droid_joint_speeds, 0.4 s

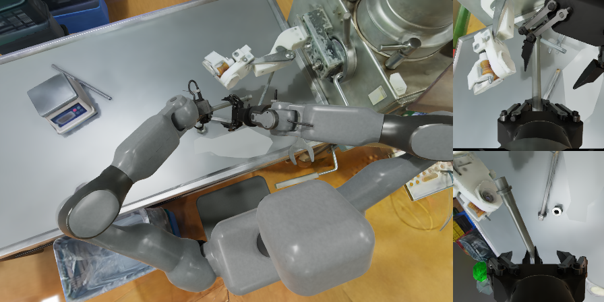R joints 97 55 -117 124 -80 24 0, 481 -27 365, 58 42 -70, -81 31 -49, 89. L joints -78 -64 105 -102 -76 26 28, 520 9 331, 34 -41 -85, -93 0 -38, 19. Camera 115 85 1212, 24 -8 -97, -33 -94 0

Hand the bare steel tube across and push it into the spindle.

[0.24, 0.43, -0.19, -0.03, -0.46, -0.06, 0.28, 0.00, 0.00, 0.00, 0.00, 0.00, 0.00, 0.00, 0.00, 1.00]
